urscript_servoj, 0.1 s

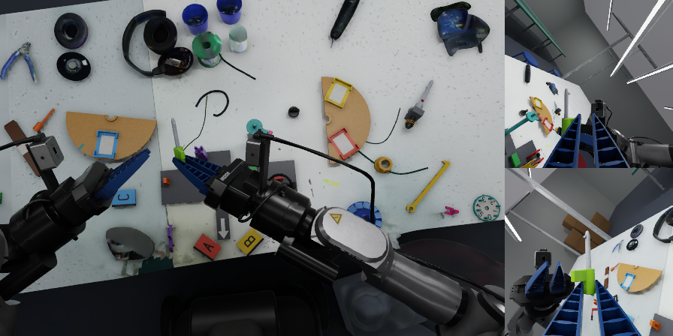R joints -14 -43 45 -116 35 1 28, 367 52 258, 57 82 -5, 48 -39 -79, 15. L joints 1 36 -7 -102 -40 -52 -46, 370 105 309, 48 -86 17, -51 -12 85, 14. Camera 241 -57 859, 17 -2 -99, -11 -99 0
servoj([-0.2516, -0.7438, 0.7888, -2.0167, 0.6151, 0.0101, 0.4891]) # right
rq_move(218) # right
servoj([0.0165, 0.6314, -0.1150, -1.7738, -0.6958, -0.9018, -0.8072]) # left
rq_move(220) # left

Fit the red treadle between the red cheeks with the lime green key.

rq_move(251) # right
servoj([0.0254, 0.6898, -0.1119, -1.7368, -0.7504, -0.9031, -0.7530]) # left
rq_move(221) # left
